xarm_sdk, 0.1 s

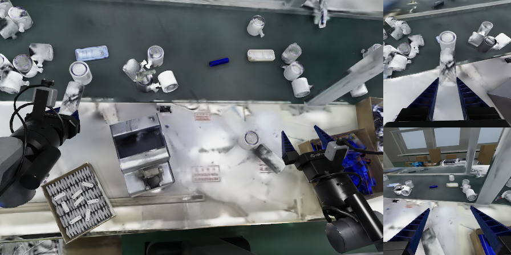R 337 -214 142, 95 15 -29, 16 -99 -1, 103. L 418 432 81, 72 -13 -68, -18 -98 -1, 45. Camera 144 212 824, 28 -16 -95, -5 -99 15
right.set_servo_cartesian([337.2, -214.2, 141.9, -177.9, -73.2, 6.9])
right.set_gripper_position(850)
left.set_servo_cartesian([418.1, 432.1, 80.5, -179.5, -46.9, -10.9])
left.set_gripper_position(370)

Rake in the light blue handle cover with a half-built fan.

left.set_servo_cartesian([431.4, 424.0, 80.3, -180.0, -47.3, -8.6])
left.set_gripper_position(3)
